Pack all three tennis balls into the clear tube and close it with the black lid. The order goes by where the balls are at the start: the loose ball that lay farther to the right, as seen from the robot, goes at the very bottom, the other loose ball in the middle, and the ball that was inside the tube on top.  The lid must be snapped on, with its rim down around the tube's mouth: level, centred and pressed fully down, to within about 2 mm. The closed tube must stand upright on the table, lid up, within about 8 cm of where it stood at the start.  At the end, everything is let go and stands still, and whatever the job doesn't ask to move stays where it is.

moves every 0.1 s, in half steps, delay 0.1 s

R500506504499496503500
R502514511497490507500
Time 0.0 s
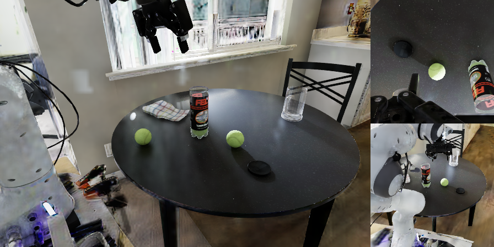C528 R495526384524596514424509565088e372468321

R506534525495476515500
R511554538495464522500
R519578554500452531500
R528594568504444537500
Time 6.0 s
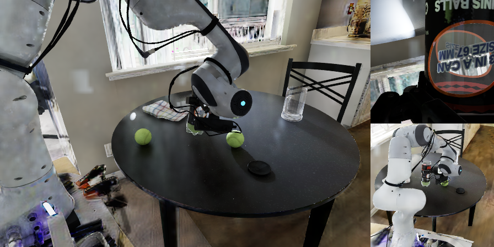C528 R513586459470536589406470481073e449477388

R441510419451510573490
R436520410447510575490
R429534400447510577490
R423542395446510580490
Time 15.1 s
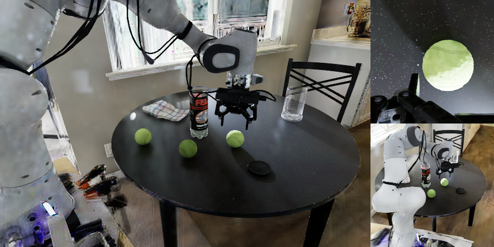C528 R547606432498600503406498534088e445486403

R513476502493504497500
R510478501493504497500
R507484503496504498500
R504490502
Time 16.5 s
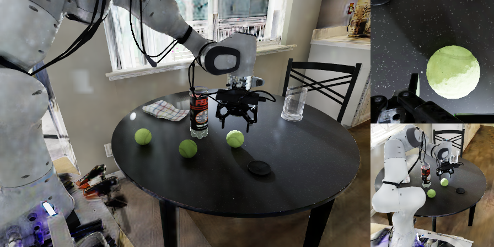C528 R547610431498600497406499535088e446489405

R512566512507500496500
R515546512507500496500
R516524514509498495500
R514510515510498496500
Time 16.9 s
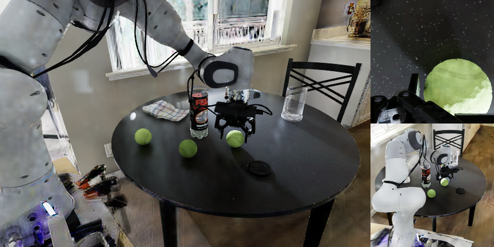C528 R547620430498600496407500536088e448494407

R514504515510498496500
R511504514510500496500
R511506514510500496460
R508508514510500496460
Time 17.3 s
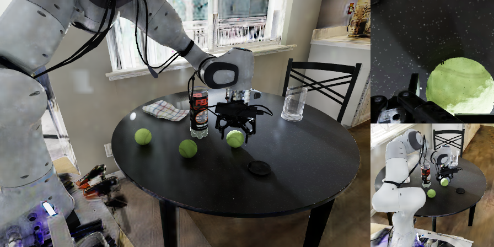C528 R547620431499600496407500536087e448495407

R508508509508498498460
R505504504506498499460
R502484503503498498460
R502464503503498498460
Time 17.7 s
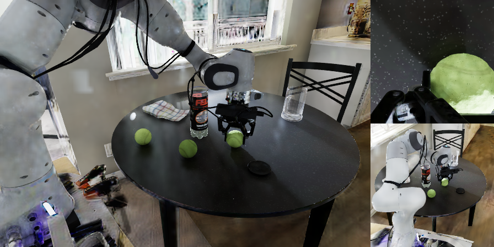C528 R548621432500600499407500536066e449495407

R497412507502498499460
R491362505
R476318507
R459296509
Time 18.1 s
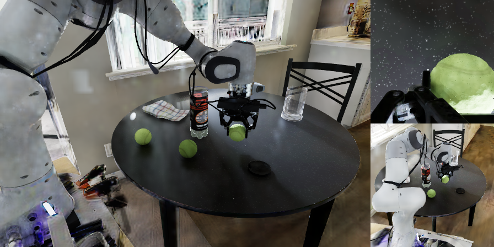C528 R551611434502600500406502535066e447491405

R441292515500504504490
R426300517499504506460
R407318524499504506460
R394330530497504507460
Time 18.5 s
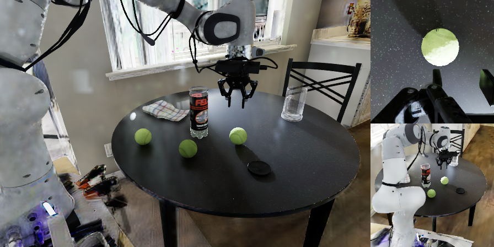C528 R547581439503600501406502534042e439478398

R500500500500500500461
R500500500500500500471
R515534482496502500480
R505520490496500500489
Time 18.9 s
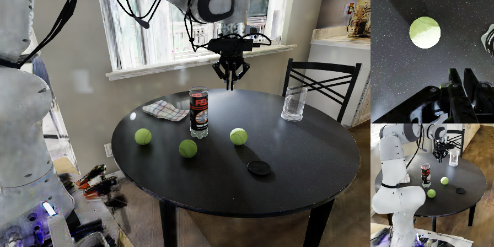C528 R543569442502600503406501534007e435472393

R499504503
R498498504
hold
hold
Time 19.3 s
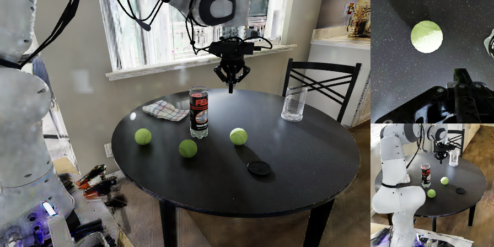C528 R543571441502600502406501534001e436473393

hold
R509490495500500500540
R519478488500500500540
R537518480498500501540
R548562471497500502540
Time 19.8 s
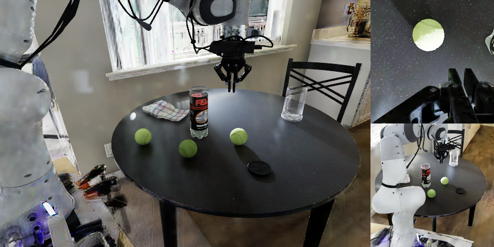C528 R545570441503600502406502534016e437473393

R546616472496500505540
R542652481496500505540
R534656491498500504540
R527648498498500504540
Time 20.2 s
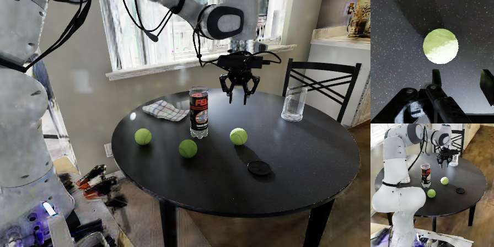C528 R550584437501600500406501534051e442479396

R521608504499500503532
R516574507501500502523
R511536507503500501515
R509512506504500500506
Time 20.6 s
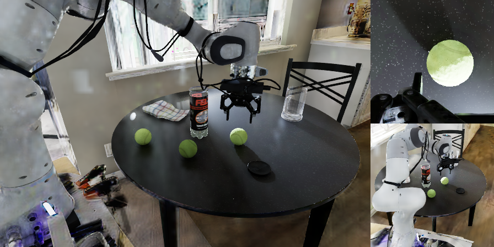C528 R552601436500600498406500534085e448487401

R506500506
R506498506
R505498504
R502500503
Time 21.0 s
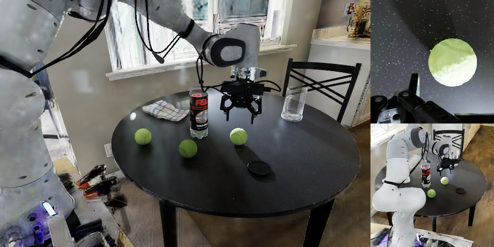C528 R552602436500600499406501534087e449488401

hold
hold
hold
R500518500
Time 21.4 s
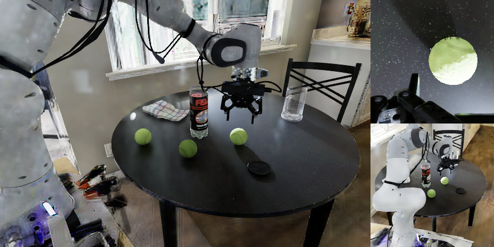C528 R553602436500600500406500534087e449488401

R500534500
R502564499
R502588496
R502594496
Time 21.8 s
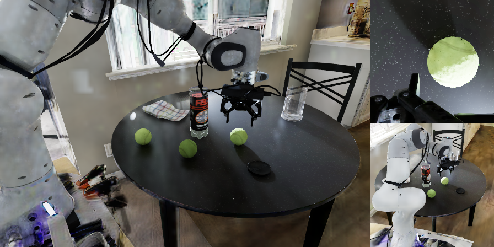C528 R552606437500600501406499534087e450490402

R502588496
R505564497
R506542499
R507520500
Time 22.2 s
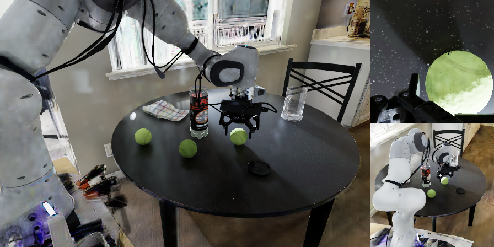C528 R552619436499600500406499534087e453495404

R506508501
R506502501
hold
R503502501499500498460
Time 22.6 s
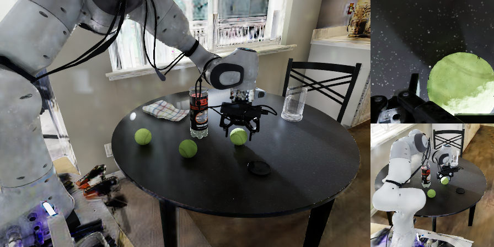C528 R552621436500600500406500534087e454497404

R502504499499500498460
R502504499499500498460
R500504500497500499460
R500504500498500501460
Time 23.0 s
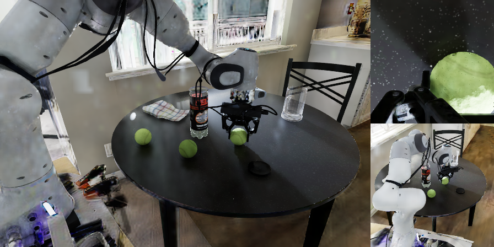C528 R553621436500600500406500534066e454497404

R500502500498500501460
R499502498498500501460
R499502498498500501460
hold
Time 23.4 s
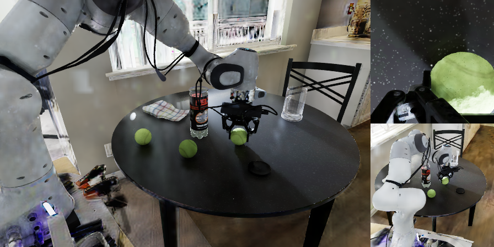C528 R553621437500600500406500534065e454497404

hold
R497502499
R496502498
R496502498
R496502498
R496502498
R496502498
R496502498
R496484498
R496464498
R493410500
R492358502
R482310509
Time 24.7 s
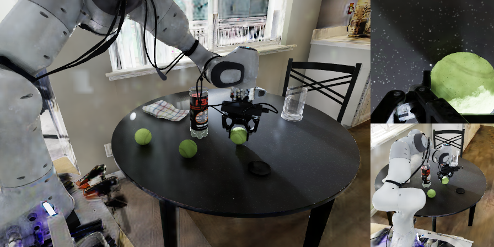C528 R553618437500600498406500533065e453495404

R468280513
R448276515504504500490
R433282518504506500490
R409300523506506501490
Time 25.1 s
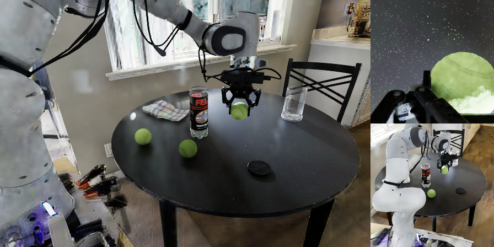C528 R551590440501600498406501533065e446484399

R393316528506506501490
R366346538506504501490
R348370547
R342426548
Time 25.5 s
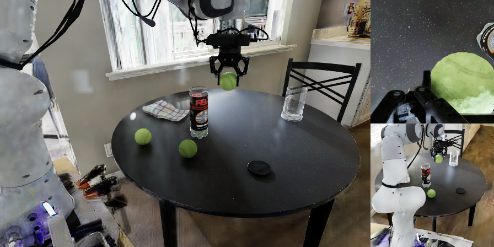C528 R539564447501600498406502535065e436472392

R342472545
R376506527
R412520514
R452512502506502499490
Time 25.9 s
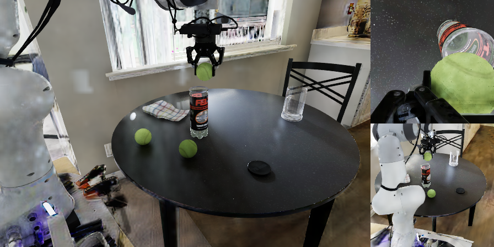C528 R518560456499600497406500535065e427465386

R475502494508502498490
R489490493507502496490
R490484495509502495490
R491482496509502495490
